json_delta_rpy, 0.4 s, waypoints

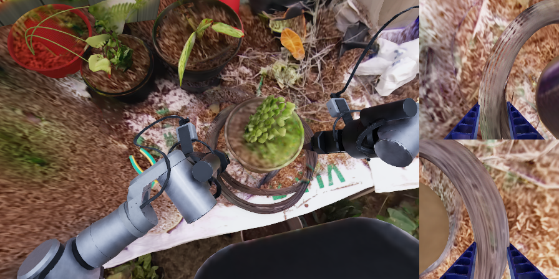R 364 -303 19, 37 28 -88, -4 -95 -32, 37. L 382 -29 21, 42 -27 -87, 4 -95 31, 36. Camera 146 29 810, 35 -8 -93, -22 -98 0

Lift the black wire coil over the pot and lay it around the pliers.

{"right": {"position": {"x": 0.3, "y": 12.3, "z": 12.4}, "rotation": {"roll": 3.3, "pitch": 0.1, "yaw": 0.2}, "grip": 0.29}, "left": {"position": {"x": -2.3, "y": -11.0, "z": 12.9}, "rotation": {"roll": -3.6, "pitch": 0.4, "yaw": -0.7}, "grip": 0.29}}
